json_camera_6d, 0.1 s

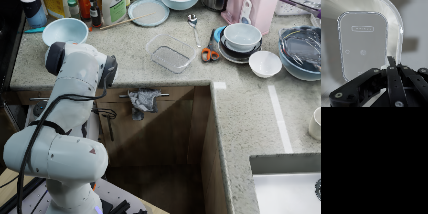R -440 178 1705, 1 50 87, -6 87 -50, 4. Camera 1137, 0 -59 -81
{"arm": {"position": [-0.440, 0.178, 1.705], "rotation": [0.998, 0.045, -0.039, -0.058, 0.866, -0.497], "gripper": 0.004}}

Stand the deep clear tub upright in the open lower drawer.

{"arm": {"position": [-0.440, 0.178, 1.705], "rotation": [0.998, 0.044, -0.037, -0.057, 0.866, -0.497], "gripper": 0.000}}
